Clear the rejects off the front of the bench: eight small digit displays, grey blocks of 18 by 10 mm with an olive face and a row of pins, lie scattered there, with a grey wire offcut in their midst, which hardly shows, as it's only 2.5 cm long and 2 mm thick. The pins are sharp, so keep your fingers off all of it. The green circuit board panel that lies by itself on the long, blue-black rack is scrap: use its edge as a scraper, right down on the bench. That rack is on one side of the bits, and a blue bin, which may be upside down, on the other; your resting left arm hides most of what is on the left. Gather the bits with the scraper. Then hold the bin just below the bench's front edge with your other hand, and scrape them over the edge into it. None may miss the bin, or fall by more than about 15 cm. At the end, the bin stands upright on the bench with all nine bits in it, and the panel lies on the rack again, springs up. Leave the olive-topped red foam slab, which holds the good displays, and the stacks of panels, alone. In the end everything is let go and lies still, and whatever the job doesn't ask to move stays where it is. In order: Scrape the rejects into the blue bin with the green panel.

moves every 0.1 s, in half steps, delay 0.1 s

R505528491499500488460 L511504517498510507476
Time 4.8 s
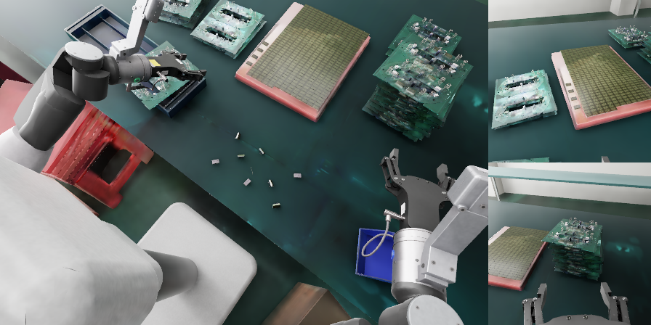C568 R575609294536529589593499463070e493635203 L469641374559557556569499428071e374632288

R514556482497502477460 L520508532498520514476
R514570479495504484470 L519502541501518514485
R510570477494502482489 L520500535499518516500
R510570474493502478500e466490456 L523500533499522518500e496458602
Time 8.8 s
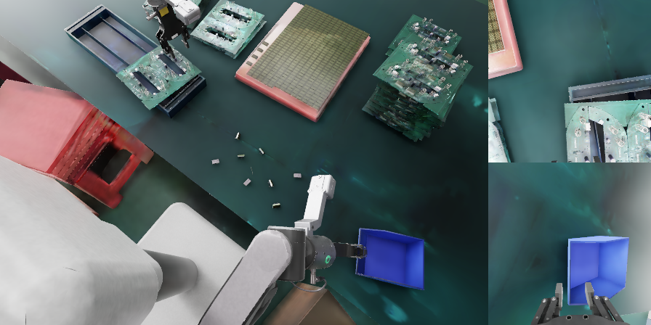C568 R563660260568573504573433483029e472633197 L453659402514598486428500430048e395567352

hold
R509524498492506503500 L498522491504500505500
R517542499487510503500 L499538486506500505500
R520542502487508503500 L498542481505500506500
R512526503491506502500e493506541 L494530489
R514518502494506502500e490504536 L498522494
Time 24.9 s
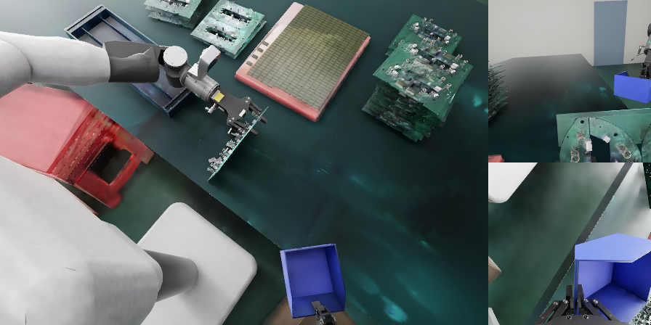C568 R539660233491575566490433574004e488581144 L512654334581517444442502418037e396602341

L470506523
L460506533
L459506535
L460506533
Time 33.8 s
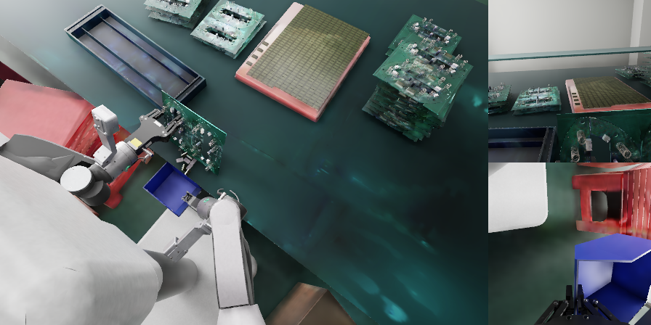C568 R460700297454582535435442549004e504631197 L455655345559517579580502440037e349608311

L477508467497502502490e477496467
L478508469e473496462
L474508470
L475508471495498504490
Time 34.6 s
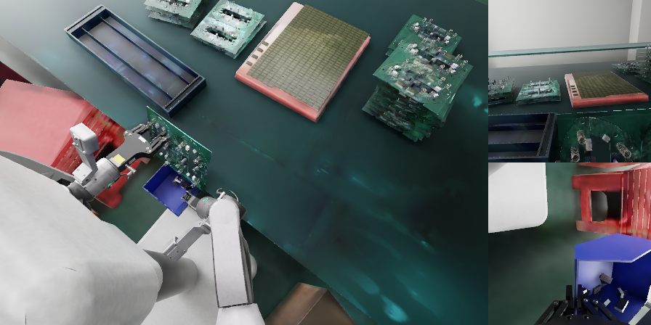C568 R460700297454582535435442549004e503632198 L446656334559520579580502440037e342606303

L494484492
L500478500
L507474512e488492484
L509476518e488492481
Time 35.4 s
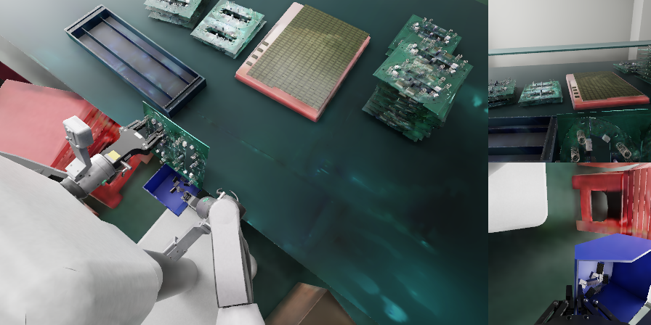C568 R460700297454582535435442549004e503632198 L446651335558521579580502440037e339603300

L507486512e495498486
L505486514e493498485
L503488510
L503492508
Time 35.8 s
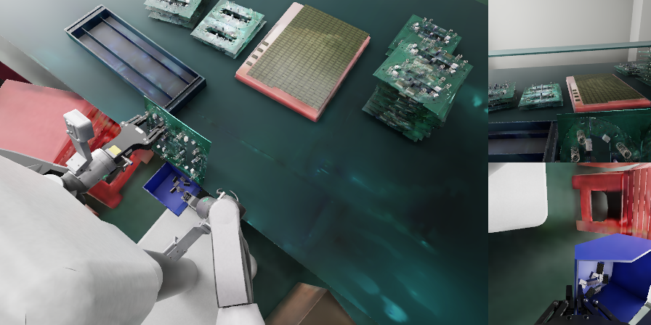C568 R460700297454582535435442549004e503632198 L447649338558521578580502440037e339603299

L502494503
L501496502
L501496502
L501496502
L501496502
hold
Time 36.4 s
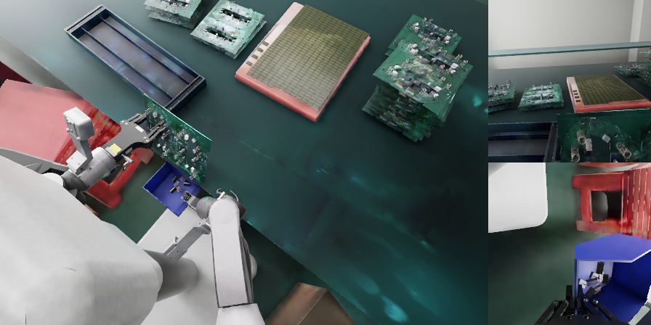C568 R460700297454582535435442549004e503632198 L447648338558521579580502440037e338603299

hold
hold
R507500489 L528500514497508502490
R514500479 L555500525495516506490
R521500471 L567492537495518506490
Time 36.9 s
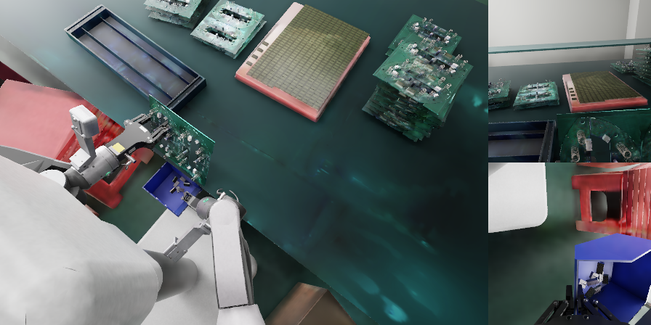C568 R460700296454582535435442549004e504631197 L451649339561524575577502437037e339603300

R514500479 L544492527498512504490
R514500479 L542490528499512506490
R518498474 L556498530495518509490
R524500469 L566488540496518508490
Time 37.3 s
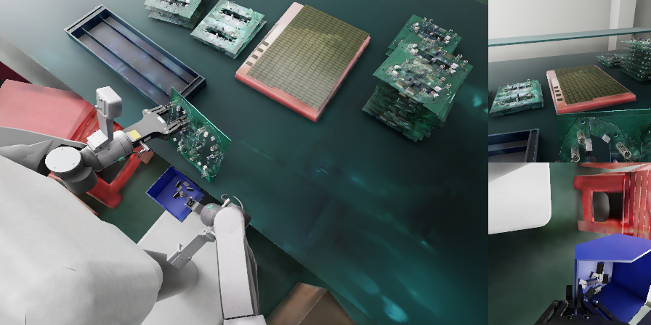C568 R464700292454582535435442549004e506629193 L462650344568531567569503428037e342604305

R516500478 L540488529501510504490
R516500478 L540490529501512507490
R519498472 L555498531497518515490
R524500469 L558484541497518512490
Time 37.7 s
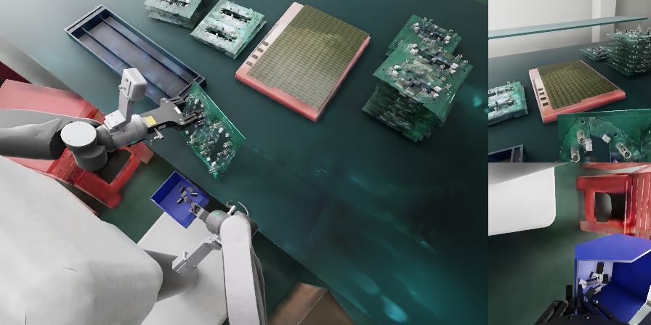C568 R467700288454582535435442549004e509627189 L472649348573538558560505420037e347606310

R526500465 L559480543498520514490
R528498461 L560484545499522521490
R521500468 L543482535501514514490
R519486472e527476479 L537476535501514514490
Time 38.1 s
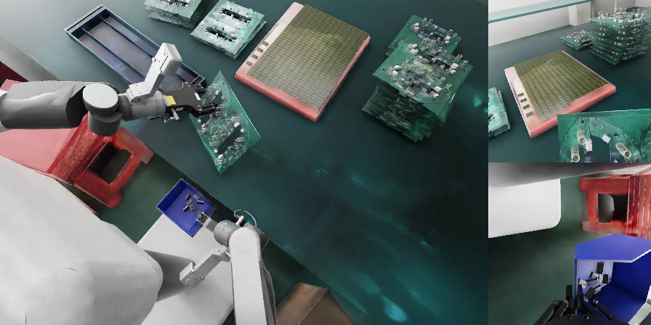C568 R472699282454582535435442549004e512623184 L483648355575549545547510412037e354608319

R521470471e530468474 L540486532498520524490
R516450478 L542476544500522526490e559498550
R506436488 L538476542501522527490
R500426497 L527478545501520527490
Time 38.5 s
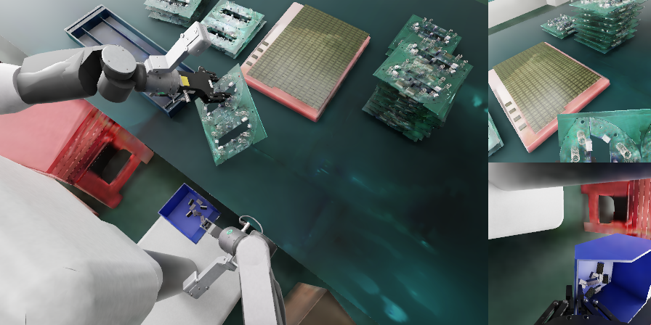C568 R475692278454582534435443550004e517618180 L490646360571563533530515406037e364607327

R503430498 L522480541501520527490
R502430499 L512486541502522529490
R502428499 L508488539502522529490
R503426500 L498494542502522529490
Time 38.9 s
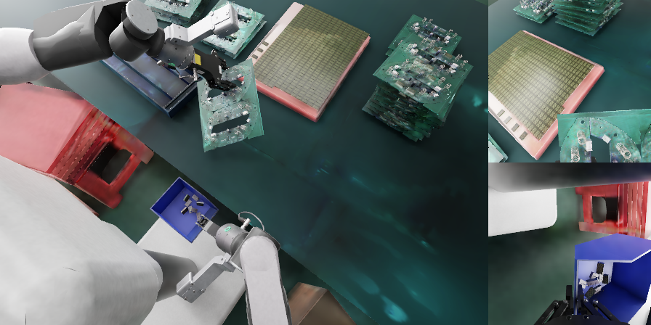C568 R474678277454582534435442550004e520615178 L493645366560577521510518402037e374600338

R508428504 L492500545501524527490e534414550
R526448523503504498497 L478508547501524527490e528414542
R542466541504508499497 L469512555502524526490
R553486552504510502497 L460516553501526524490
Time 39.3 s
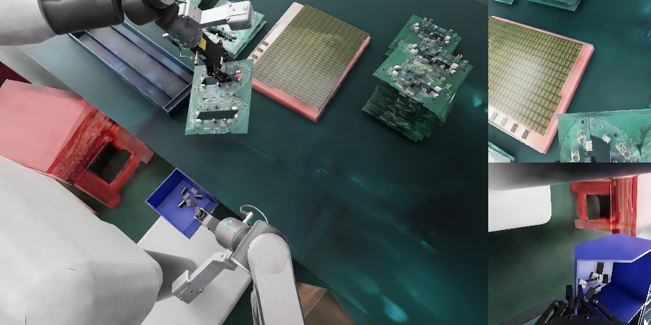C568 R477666279454581535436442550004e523613179 L491646372547588510488517402037e381585347

R559498556505510504497 L455522553501528524490
R555502554505510504497 L446526552500526523490
R552500551505510504497 L445528550499524521490
R534498534505508504497 L460520536500516513490
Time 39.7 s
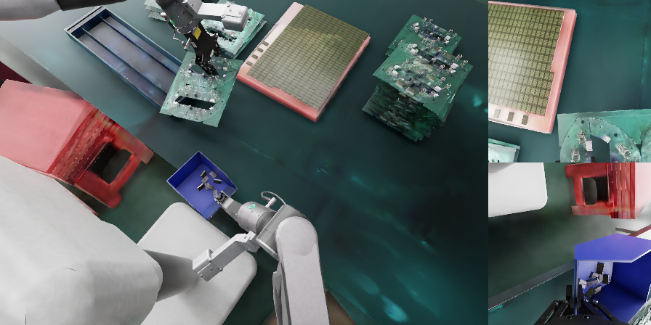C568 R487666290455579541441439553004e525615184 L482652381533594500465513407037e385576350

R533500533502508503497 L460520536501516512490
R535502536502506503497 L450526536498520514490
R535500536504506502497 L448524538500516513490
R533498535504506502497 L450524536501518512490
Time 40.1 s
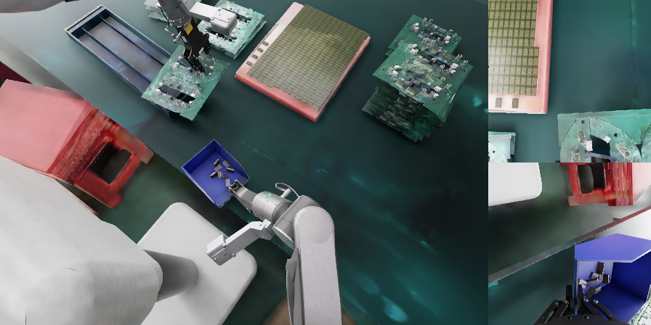C568 R494666297455577545445437555004e526617188 L472657387524597496451508413037e387574351

R535500536502508503497 L445526537499522511490
R537500537504508505497 L442528540499518511490
R528504529502506503497 L444528539500516510490
R520510520 L451528531500516510490e515492503
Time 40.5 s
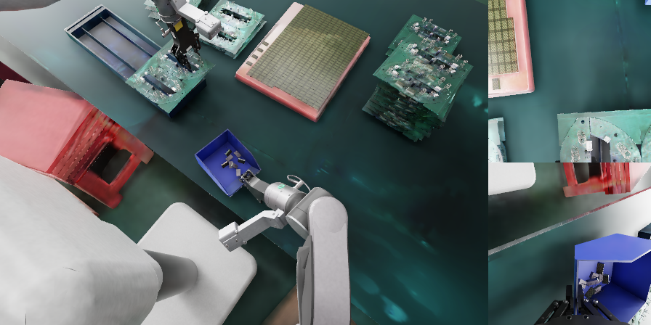C568 R501667303456576549450435556004e526618192 L462662394516598492437504422037e389573351

R514512515503502500497 L457526526501514507490e515490503
R510512510 L464516525502512506490
R506508505e508496504 L475510520501506504490
R504508502e510494503 L486514511
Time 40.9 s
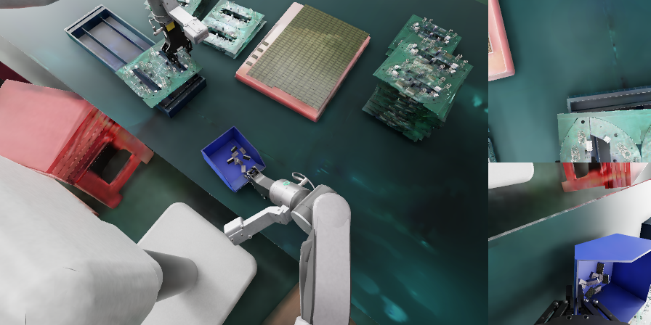C568 R503669306456575550451434556004e526619195 L454666398510599491429501429037e392573351

R504510499 L494520505
R504512499 L494520502501500502490
R502510499 L495516504e513494500
R497510500 L497516502e514492502
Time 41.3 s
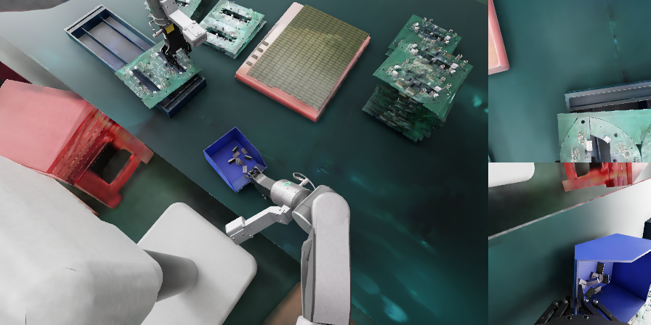C568 R504671306457575550451434556004e526619195 L453670399510599491429501430037e393574351

R497510500 L493512508501502502490
R498510497 L495512506
R498508497e509492498 L498510504
R498504497e509492498 L498506501
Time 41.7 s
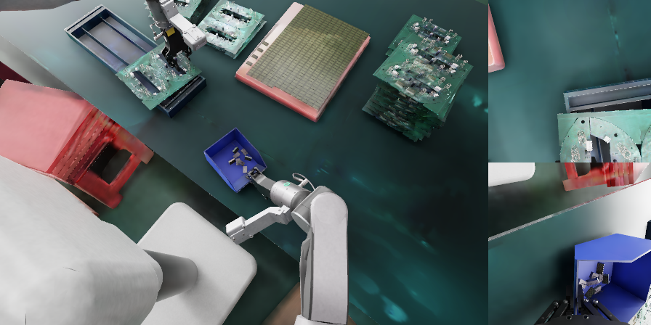C568 R504673307457575550451433556004e526619195 L453672400509599491428501431037e395573351

R503502498
R504500499
hold
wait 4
R500500500500500500519 L497502500500500500514
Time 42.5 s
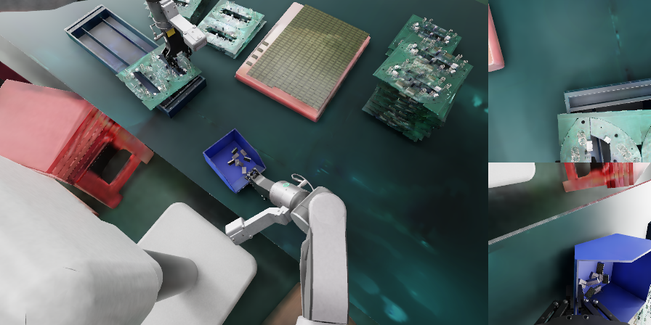C568 R504673306457575550451434556004e527619195 L453672400509599491428501430037e395574351

R500500500500500500519 L497502500500500500510
R500500500500500500515 L497502500500500500508
L500498500
hold
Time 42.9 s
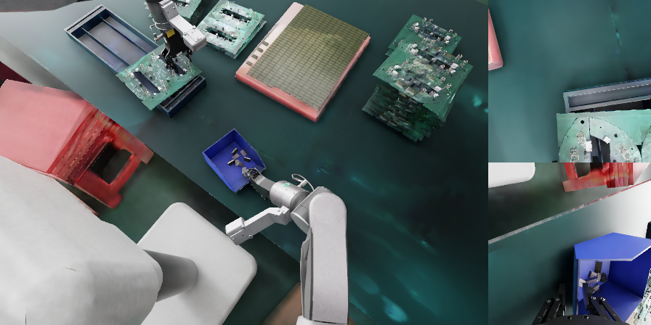C568 R504673306457575550451434556021e527618195 L452673400509599491428500430046e395574351

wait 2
R512480486 L500472503
R522460473 L496446505
R535440463 L496416511
R535428457 L496402511
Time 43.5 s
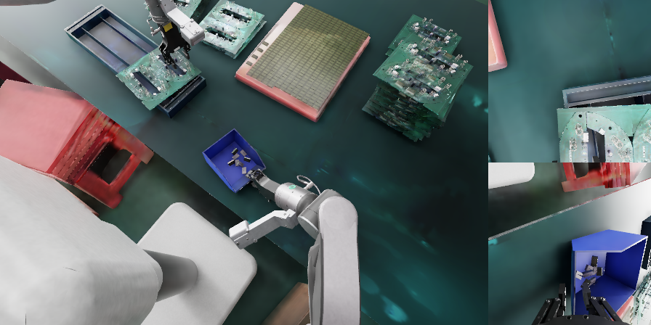C568 R506667303456574550451433556021e530615192 L452666400509599491428500431046e393571352

R526454472 L500434510
R513488490 L504476505
hold
hold
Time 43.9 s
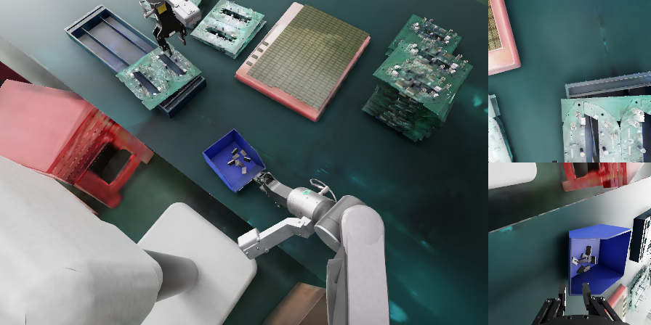C568 R511660299457575550451434556021e533609187 L451656401509599491428501431046e390566352

hold
hold
hold
hold
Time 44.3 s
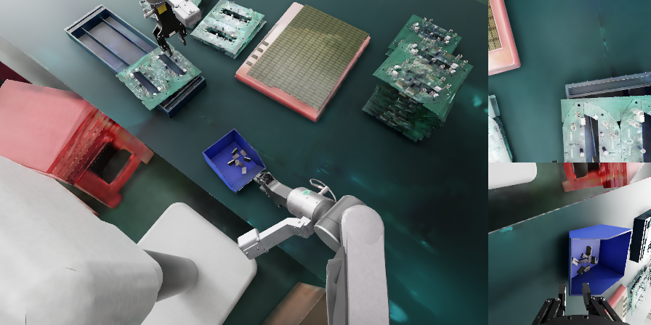C568 R510660299457575550451434556021e533609187 L451656401509599491428501430046e390566352

hold
hold
hold
hold
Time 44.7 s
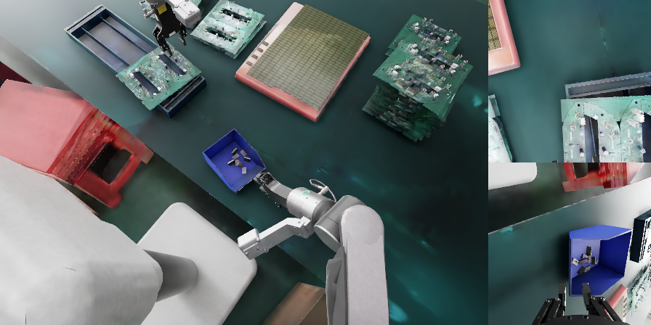C568 R510660299457575550451434556021e533609187 L451656401509599491428501430046e390566352

hold
hold
hold
hold
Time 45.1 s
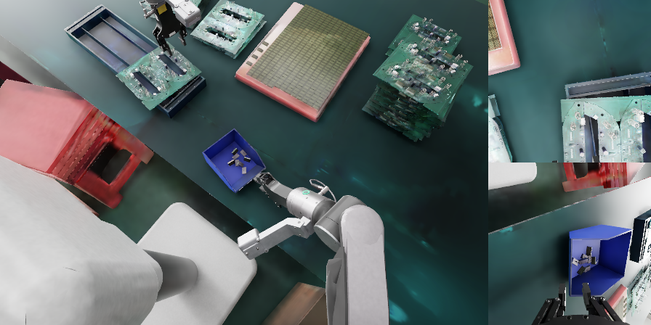C568 R510660299457575550451434556021e533609187 L451656401509599491428501430046e390566352

done
